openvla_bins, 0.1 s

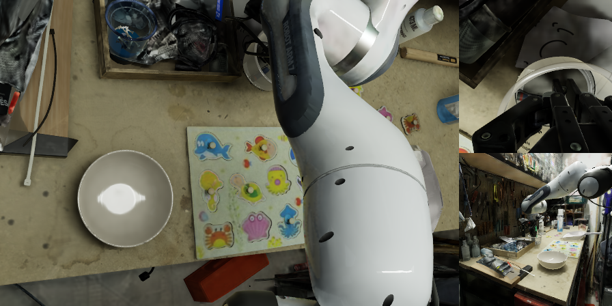R 71 -186 862, -44 12 89, 59 -71 39, 12. Camera 715, 48 -14 -87

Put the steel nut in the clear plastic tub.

128 128 128 128 127 128 1
